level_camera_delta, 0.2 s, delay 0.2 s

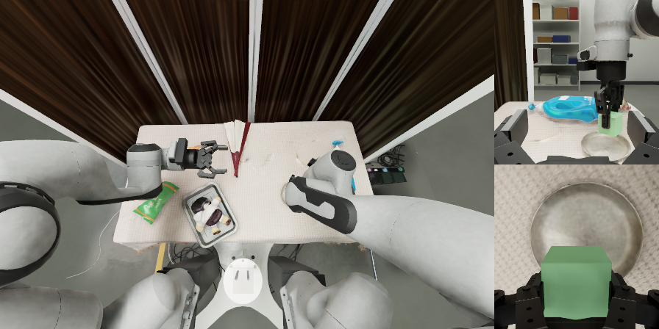R 223 765 189, -11 99 -2, 81 8 -58, 44. L -75 623 279, 100 -1 0, 0 0 -100, 85. Camera 861, 1 92 38, 100 -1 0

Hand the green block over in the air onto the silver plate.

R510534510502500487460 L500500500500500500501
